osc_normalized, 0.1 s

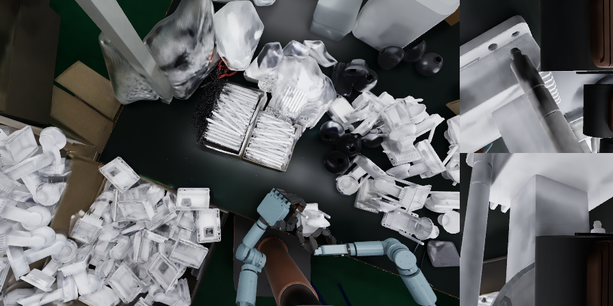R 268 -78 41, 86 9 -51, -1 -98 -19, 68, tips -73 -65 114, -93 -149 119, -65 -153 116, -14 -81 61, 5 -92 53. L 344 -11 106, -33 -79 -52, 94 -33 -10, 6, tips -68 87 94, -69 106 103, -42 103 94, -12 82 61, 8 92 54. Camera 499 264 1082, 7 0 -100, 1 -100 0

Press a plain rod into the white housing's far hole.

[0.000, 0.000, 0.000, 0.000, 0.000, 0.000, 0.09, 0.000, 0.000, 0.000, 0.000, 0.000, 0.000, 0.000, 0.000, 0.000, 0.000, 0.000, 0.000, 0.000, 0.000, 0.000, -0.005, -0.011, -0.020, -0.005, 0.007, 0.010, 0.95, 0.000, 0.000, 0.000, 0.000, 0.000, 0.000, 0.000, 0.000, 0.000, 0.000, 0.000, 0.000, 0.000, 0.000, 0.000]
